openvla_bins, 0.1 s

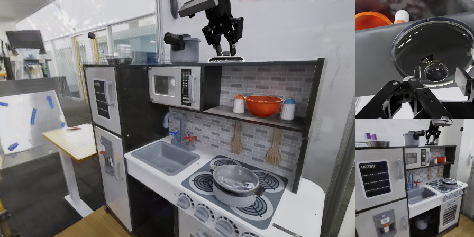R 161 -216 576, 33 80 50, -61 -22 76, 52. Camera 360, -1 -96 -29

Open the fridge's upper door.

128 128 127 128 128 128 149
